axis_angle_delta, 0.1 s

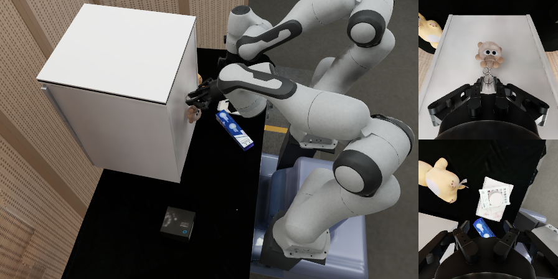R 381 -331 200, 2 7 -100, -95 -31 -4, 85. L 475 -27 369, 82 6 -58, -7 100 1, 26. Camera 219 681 1317, 14 -50 -85, -97 -26 0

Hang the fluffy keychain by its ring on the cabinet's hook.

right position: 0.0 0.0 0.0; rotation: -0.14 -0.94 -0.32 0.1; gripper: 8.5
left rotation: 0.81 0.09 -0.58 0.1; gripper: 1.6
